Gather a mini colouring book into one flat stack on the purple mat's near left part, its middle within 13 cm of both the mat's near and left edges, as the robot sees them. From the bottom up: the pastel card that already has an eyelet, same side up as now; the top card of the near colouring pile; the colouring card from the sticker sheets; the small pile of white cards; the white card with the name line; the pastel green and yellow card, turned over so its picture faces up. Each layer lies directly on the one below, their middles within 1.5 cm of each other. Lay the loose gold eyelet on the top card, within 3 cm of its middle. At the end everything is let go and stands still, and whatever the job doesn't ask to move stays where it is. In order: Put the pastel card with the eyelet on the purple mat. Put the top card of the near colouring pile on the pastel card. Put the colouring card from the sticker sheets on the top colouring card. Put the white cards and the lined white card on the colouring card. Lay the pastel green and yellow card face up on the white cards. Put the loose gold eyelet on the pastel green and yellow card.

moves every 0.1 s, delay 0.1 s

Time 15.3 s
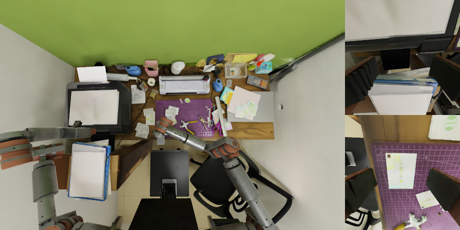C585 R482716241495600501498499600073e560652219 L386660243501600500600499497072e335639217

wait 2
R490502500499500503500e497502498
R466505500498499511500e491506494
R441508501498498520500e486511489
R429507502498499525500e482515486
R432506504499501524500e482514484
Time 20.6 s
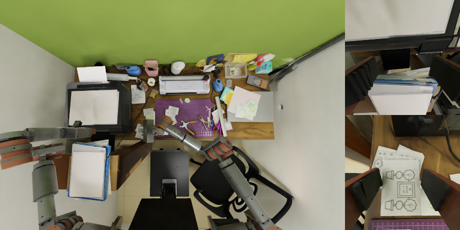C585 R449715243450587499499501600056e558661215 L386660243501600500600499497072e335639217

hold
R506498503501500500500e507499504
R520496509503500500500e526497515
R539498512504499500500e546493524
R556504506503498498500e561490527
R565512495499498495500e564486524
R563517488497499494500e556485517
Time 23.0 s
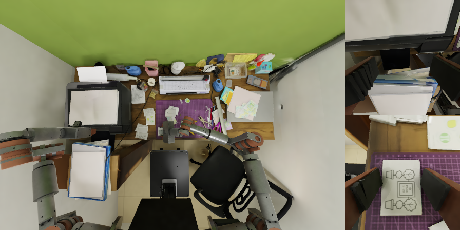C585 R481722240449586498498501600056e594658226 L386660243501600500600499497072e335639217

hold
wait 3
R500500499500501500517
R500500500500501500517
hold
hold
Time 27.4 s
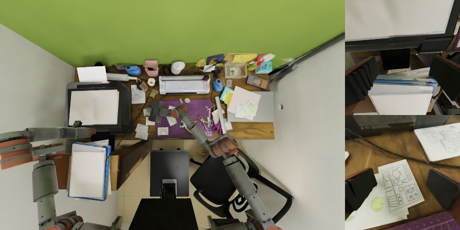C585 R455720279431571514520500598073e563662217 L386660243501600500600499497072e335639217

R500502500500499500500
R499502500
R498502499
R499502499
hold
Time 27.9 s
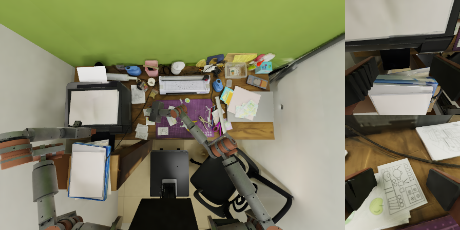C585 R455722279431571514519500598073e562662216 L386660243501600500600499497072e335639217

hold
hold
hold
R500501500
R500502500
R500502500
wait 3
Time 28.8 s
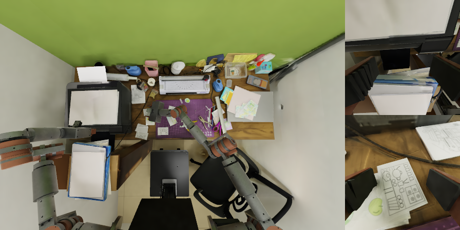C585 R454722279431571514519500598073e561662216 L386660243501600500600499497072e335639217

hold
R500501500500500500495
R500501500500500500495
R500500500500500500495
R500500500500500500495
R500501500500500500495
R500500500500500500495
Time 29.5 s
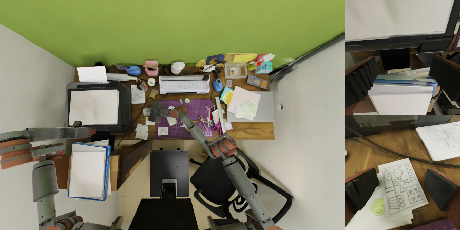C585 R454722279430570514519500598066e561662216 L386660243501600500600499497072e335639217

R500500500500500500495
R500500500499500500495
R500500500500500500495
R500500500500500500495
R501501500499500500495
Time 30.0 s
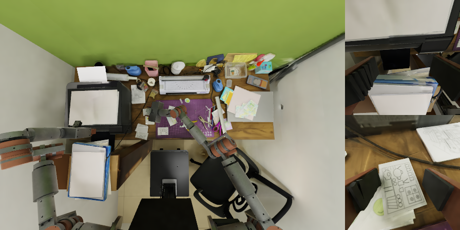C585 R454722279430570514519500598061e561662216 L386660243501600500600499497072e335639217

R500498500500500500507
R500496500
R501498500
R501499499
R501493499
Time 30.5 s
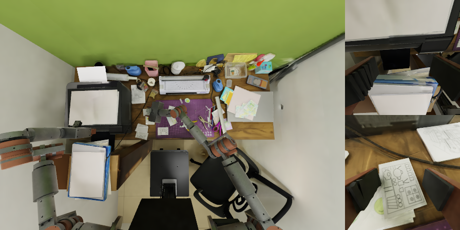C585 R454721279430571513519500598061e562662217 L386660243501600500600499497072e335639217

R500486500
R509479490
R517475479
R521475477
R523477478
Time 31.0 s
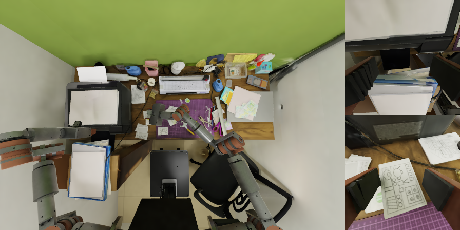C585 R457712274430570513519501598061e572664220 L386660243501600500600499497072e335639217

R512486488
R504497500
hold
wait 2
R501499500e502498501
R506499497502502499500e511496503
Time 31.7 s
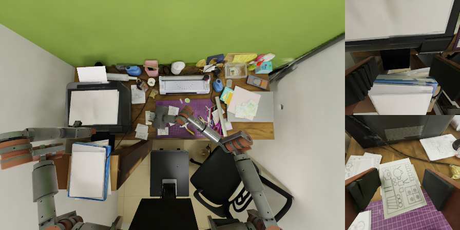C585 R463707268431571513519501598061e584664223 L386660243501600500600499497072e335639217

R512501492505504498500e522493506
R518504484505503499500e531490508
R523509474503502499500e536488508
R528515466501502499500e538485507
R530519460499501500500e538485505
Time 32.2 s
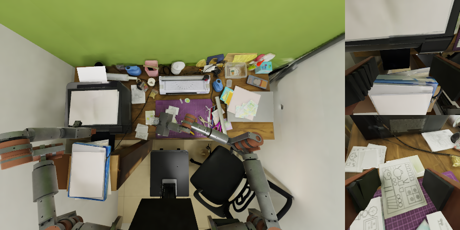C585 R470708260432571521524495597061e594660226 L386660243501600500600499497072e335639217

R531521459497500500500e534486503
R528518465496500499500e527488501
R519511478e516492501
R507504492e506497500
R501501498
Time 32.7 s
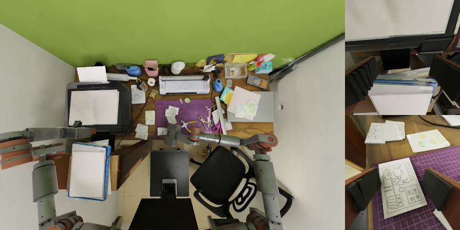C585 R484717241433572518525499597061e610654227 L386660243501600500600499497072e335639217

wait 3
R501501500
R501502501
R500502500
R500502500
R500503500
R500503500
R500503500
R500502500
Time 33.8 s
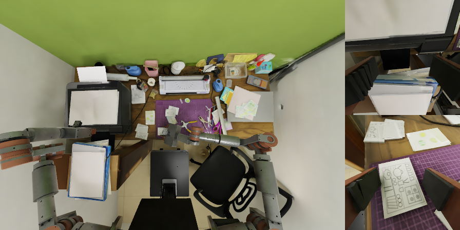C585 R484718241433572519526499597061e610655227 L386660243501600500600499497072e335639217

R501502500
R501503501
R500503501500499501500
R500503500
R500502500
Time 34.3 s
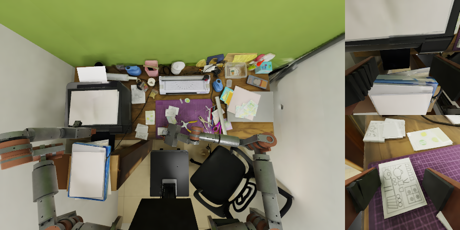C585 R483719241432571518525499597061e610656227 L386660243501600500600499497072e335639217

hold
hold
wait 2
R500500500500500500514
R500500500500500500512
hold
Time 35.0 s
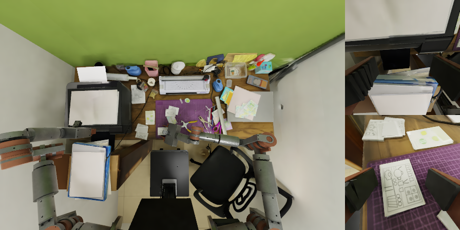C585 R484720242432571518525499597069e610656227 L386660243501600500600499497072e335639217

hold
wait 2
R500493500
R501486500
R504483509
R506482519
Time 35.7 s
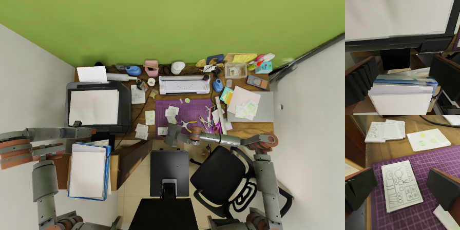C585 R484717242432571517524499597072e611654227 L386660243501600500600499497072e335639217

R504489513
R501497503
hold
hold
R500501504500500499500e498500500
R500501516502501497500e492499501
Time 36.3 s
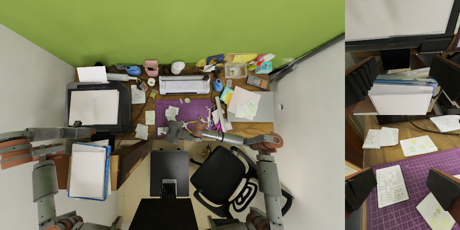C585 R486713247432571518525499597072e611651228 L386660243501600500600499497072e335639217

R500502530504501494500e486499502
R500502540506501491500e479498502
R501501545506501489500e474497502
R504502546504500487500e471497502
R507503543502500487500e468496501
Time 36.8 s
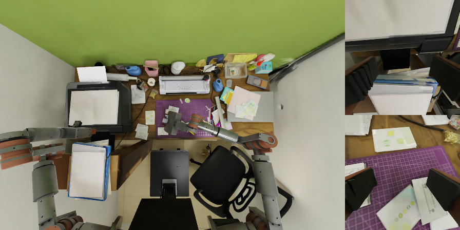C585 R488715266446580525524486596072e602650229 L386660243501600500600499497072e335639217

R509503537500499487500e467496500
R511504528497498486500e465495498
R511505517494497487500e465494497
R510505506492496489500e467494496
R510506498491496491500e471495495
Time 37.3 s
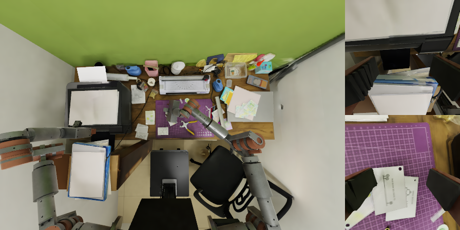C585 R494718282466592521517484597072e586648228 L386660243501600500600499497072e335639217

R507505492490496493500e474495495
R505504489491496495500e477495495
R503503490493496496500e484496496
R502502494496498498500e490498497
R500500497e498499500
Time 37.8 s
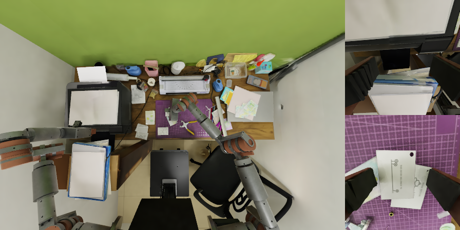C585 R498720278478598502507499600073e573646226 L386660243501600500600499497072e335639217

hold
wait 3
R500502500
R500503500
R500503500
R500503499
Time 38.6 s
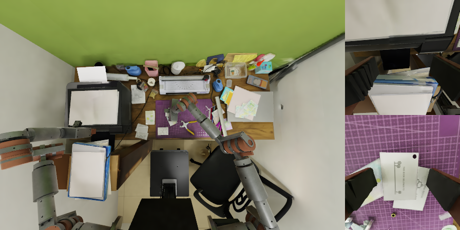C585 R498720277478597501506500600073e573645225 L386660243501600500600499497072e335639217

R501502499
R501502500
R500503500
R500503499
R500502499
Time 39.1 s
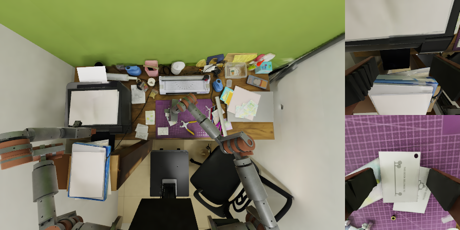C585 R498722277478597501506500600073e573646225 L386660243501600500600499497072e335639217

R501502500
R501503500
R500503500
R500502500
R500502499
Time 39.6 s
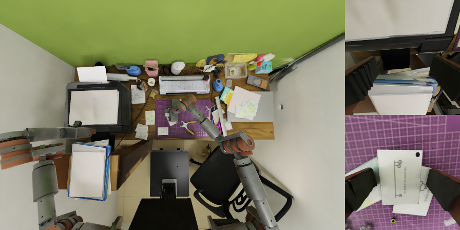C585 R498723277478597501506500600073e573647225 L386660243501600500600499497072e335639217

hold
hold
hold
hold
R501500500500500500495
R501501500500500500495
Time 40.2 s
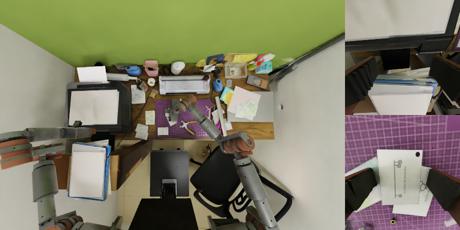C585 R498723277478597502506500600071e573647225 L386660243501600500600499497072e335639217

R500501500500500500495
R500500500500500500495
R500500500500500500495
R500501500500500500495
R500501499500500500495
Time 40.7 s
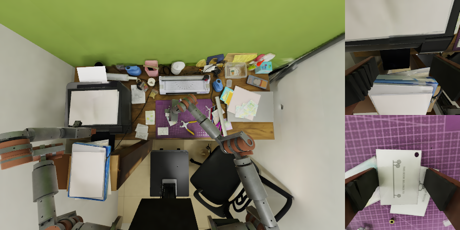C585 R498723277477597502506499600063e573647225 L386660243501600500600499497072e335639217

R501500499500500500495
R501501500499500499495
R500501500499500499495
R499500499500501500495
R500500500500500500495
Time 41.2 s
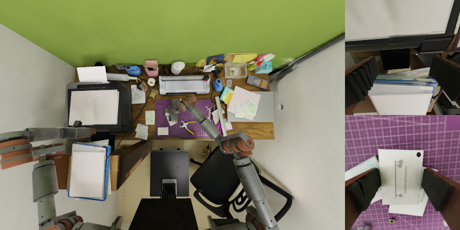C585 R498723277478598502506500600058e572647225 L386660243501600500600499497072e335639217

R501501500500500500495
R500496499500500500507
R501492500
R501494501
hold
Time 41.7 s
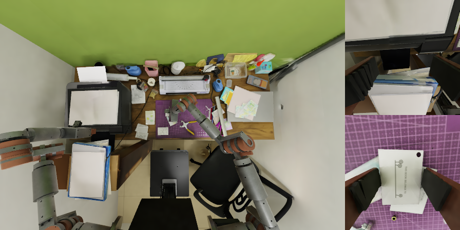C585 R498722276478598501506500600058e573646225 L386660243501600500600499497072e335639217

hold
hold
R505502504500506500500e507502502
R516504511500515500500e517504504
R519504513500515500500e519504504
R511503506500507500500e510502502
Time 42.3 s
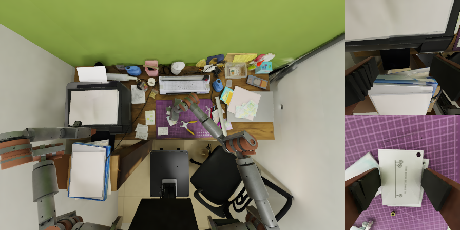C585 R502722279478598504520500598058e576647226 L386660243501600500600499497072e335639217

R502501501
hold
hold
hold
R500500500500500500515
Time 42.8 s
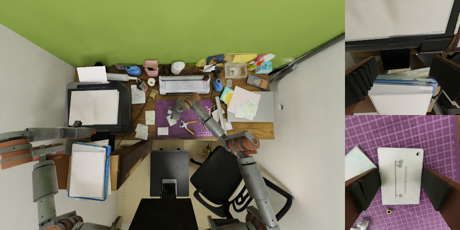C585 R504723280479598505524500597058e579647227 L386660243501600500600499497072e335639217

R500499500500500500515
hold
hold
hold
hold
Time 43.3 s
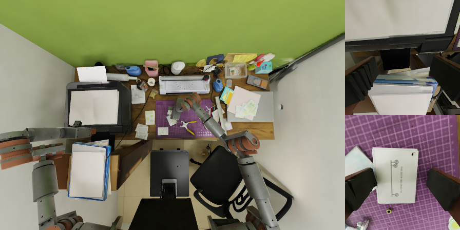C585 R504723281479598505524500597073e579647227 L386660243501600500600499497072e335639217

R500501500
R500502500
R500502500
R500503500
R500503500
R500503499
R500500500
R500500500
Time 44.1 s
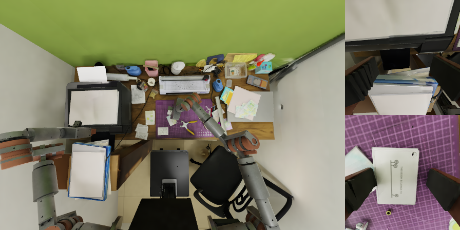C585 R504723281478597505524500597073e579647227 L386660243501600500600499497072e335639217

hold
hold
R500501500500500500495
R500501500500500500495
R500501499500500500495
R500501500500500500495
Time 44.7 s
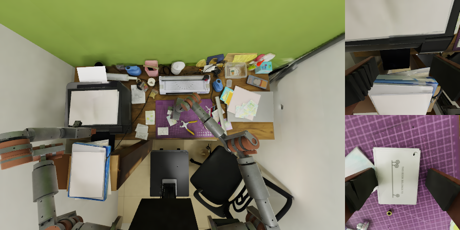C585 R503723280478597505524500597068e578647227 L386660243501600500600499497072e335639217

R501501500500500500495
R500501500500500500495
R500501500500500500495
R500501500500500500495
R501501500500500500495
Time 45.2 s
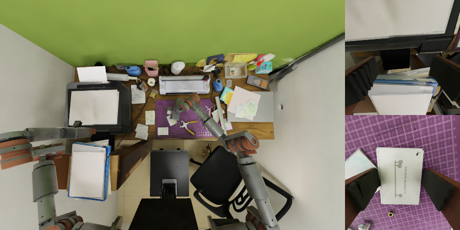C585 R503723280478597505524501597061e578648227 L386660243501600500600499497072e335639217

R501501500500500500495
R500501500500500499495
R500501500500499499495
R500501500500499500495
R501494500500500500507
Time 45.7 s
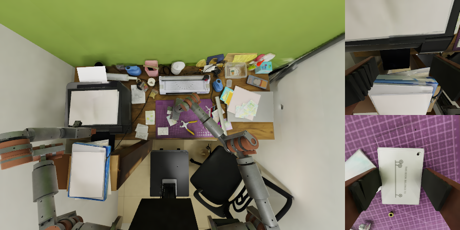C585 R503723280478597505524501597058e578647227 L386660243501600500600499497072e335639217

R501487500
R496484492
R491482484
R490482482
R491482482
